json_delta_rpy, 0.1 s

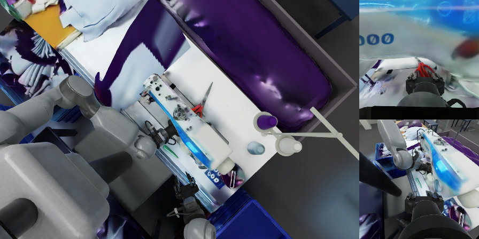R 268 -250 133, 18 50 -85, 94 -34 0, 42. L 476 -95 13, 86 -11 -50, -13 -99 -1, 42. Camera 390 -113 1280, 3 4 -100, 73 -69 0

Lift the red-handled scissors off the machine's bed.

{"right": {"grip": 0.48}, "left": {"position": {"x": 1.1, "y": -0.1, "z": -1.0}, "grip": 0.48}}
